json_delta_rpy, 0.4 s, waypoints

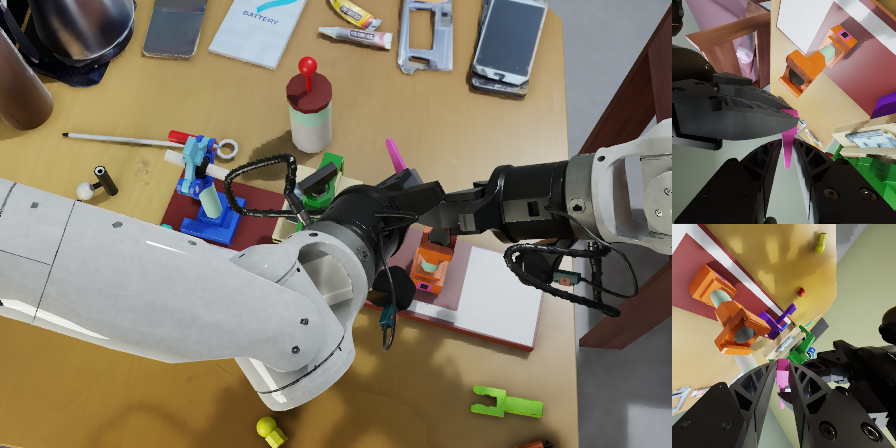R 408 -9 183, 8 82 -56, -58 50 64, 13. L 427 11 196, 77 -35 -54, -14 73 -67, 22. Camera 92 42 834, 40 4 -91, 11 -99 0

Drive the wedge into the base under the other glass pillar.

{"right": {"position": {"x": 0.8, "y": -0.7, "z": 0.5}, "rotation": {"roll": 0.0, "pitch": -0.2, "yaw": -0.2}, "grip": 0.00}, "left": {"position": {"x": -16.9, "y": 7.4, "z": 12.6}, "rotation": {"roll": 0.0, "pitch": -0.1, "yaw": 0.1}, "grip": 0.25}}
